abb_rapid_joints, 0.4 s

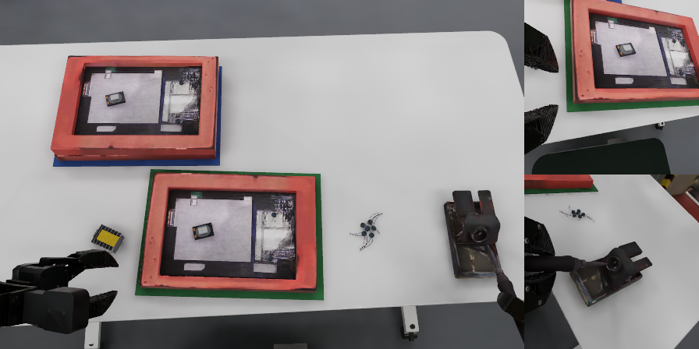R joints 43 -27 -54 -124 -95 70 -12, 263 -401 111, 61 28 -75, -28 -81 -52, 19. L joints 40 84 4 -135 5 20 -27, 307 228 71, 29 -45 -85, -94 3 -34, 40. Camera 161 -5 859, 39 -2 -92, -1 -100 2
T_ROB_R: MoveAbsJ [43.3,-26.7,-54.2,-124.4,-95.4,69.6,-11.8], vmax, fine, tool0;
T_ROB_R: g_MoveTo 18.8;
T_ROB_L: MoveAbsJ [40.3,83.8,3.9,-134.8,4.6,20.1,-27.2], vmax, fine, tool0;
T_ROB_L: g_MoveTo 40.1;

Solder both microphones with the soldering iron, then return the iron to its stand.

T_ROB_R: MoveAbsJ [44.7,-26.8,-54.9,-125.1,-95.5,68.3,-11.2], vmax, fine, tool0;
T_ROB_R: g_MoveTo 0.0;
T_ROB_L: g_MoveTo 40.8;
